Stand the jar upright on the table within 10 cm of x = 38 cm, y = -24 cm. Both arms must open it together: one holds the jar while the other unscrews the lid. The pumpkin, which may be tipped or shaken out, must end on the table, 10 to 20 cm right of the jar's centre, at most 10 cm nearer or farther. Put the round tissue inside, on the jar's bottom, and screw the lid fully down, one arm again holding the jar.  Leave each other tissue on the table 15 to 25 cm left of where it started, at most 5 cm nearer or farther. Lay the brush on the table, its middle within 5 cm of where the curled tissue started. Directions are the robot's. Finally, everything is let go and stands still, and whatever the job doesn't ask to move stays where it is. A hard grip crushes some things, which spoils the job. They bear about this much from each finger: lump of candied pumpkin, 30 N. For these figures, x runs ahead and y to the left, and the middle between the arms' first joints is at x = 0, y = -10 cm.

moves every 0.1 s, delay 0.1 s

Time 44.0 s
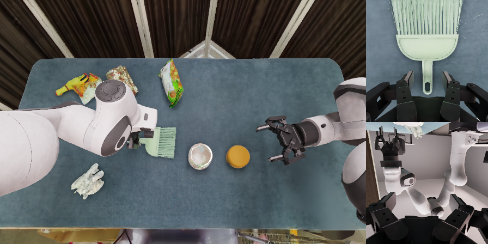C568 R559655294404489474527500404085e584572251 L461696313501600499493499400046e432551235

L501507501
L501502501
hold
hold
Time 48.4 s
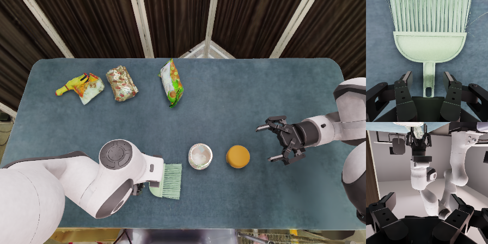C568 R559655294404489474527500404085e584572251 L466697277500600500494500400050e437543217

L499453507500500500534
L500451511500500500534
L500456514499500500531
L500462512499500500522
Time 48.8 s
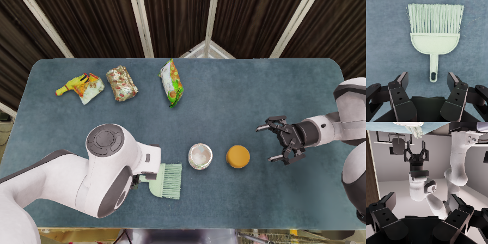C568 R559655294404489474527500404085e584572251 L466677282500600501494501400073e437539200

L500476508499500499512
L499486504
L500495500
hold
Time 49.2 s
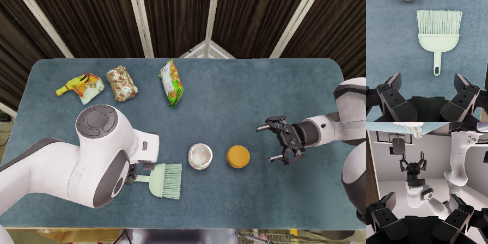C568 R559655294404489474527500404085e584572251 L466670284501600500494500400085e437538194

hold
hold
hold
hold
hold
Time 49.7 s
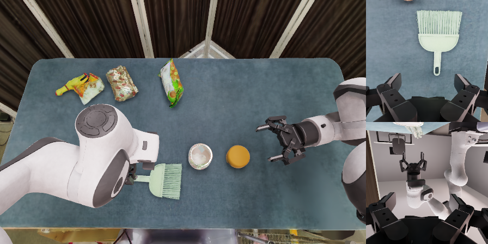C568 R559655294404489474527500404085e584572251 L466670284501600500494500400085e437538193

hold
hold
hold
hold
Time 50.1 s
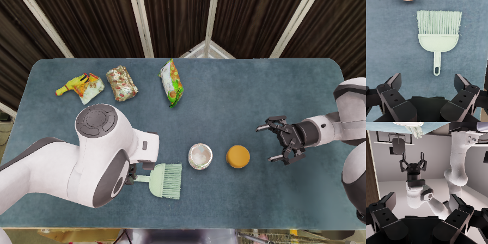C568 R559655294404489474527500404085e584572251 L466670284501600500494500400085e437538193

hold
hold
hold
hold
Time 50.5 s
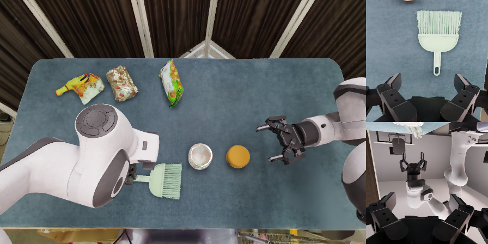C568 R559655294404489474527500404085e584572251 L466670284501600500494500400085e437538193

hold
hold
